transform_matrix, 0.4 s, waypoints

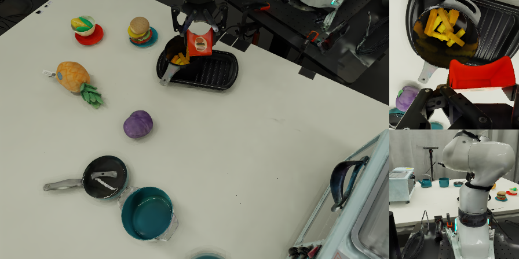R 526 -47 146, 17 21 -96, -77 64 0, 71. Camera 890 335 665, -30 -34 -89, -74 68 -1
matrix: -0.616 -0.768 0.175 0.526 -0.738 0.641 0.212 -0.047 -0.275 0.002 -0.962 0.146; gripper: 0.071

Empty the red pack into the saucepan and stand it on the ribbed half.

matrix: -0.428 -0.898 0.106 0.502 -0.904 0.425 -0.046 -0.033 -0.004 -0.116 -0.993 0.141; gripper: 0.031
